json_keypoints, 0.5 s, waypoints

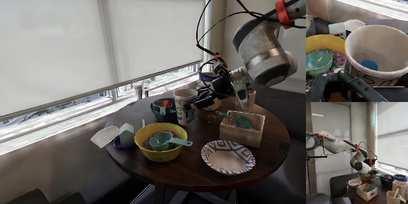R 676 110 132, 76 49 -43, 54 -84 -1, 80. Camera 300 616 401, 68 -62 -38, -69 -72 -7
{"arm": {"points": [584.3, 51.4, 183.0, 648.8, 152.0, 132.0, 702.4, 67.7, 131.3]}}

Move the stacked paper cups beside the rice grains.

{"arm": {"points": [534.9, -10.7, 288.2, 597.0, 91.8, 237.8, 652.8, 9.0, 237.3]}}
